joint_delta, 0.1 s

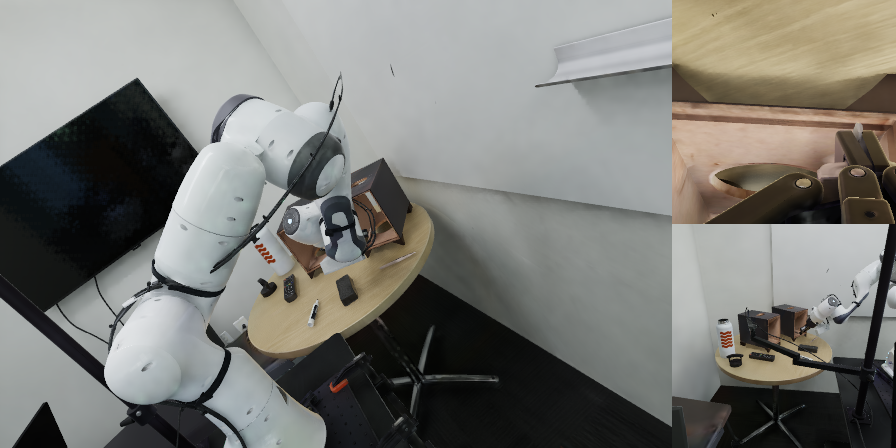R joints -10 60 57 -122 -140 150 93, 513 -381 73, 54 -40 -74, 56 83 -3, 4. Camera -583 -255 579, 94 -8 -34, -26 -80 -54

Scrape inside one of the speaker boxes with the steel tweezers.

R508521490527506530480496
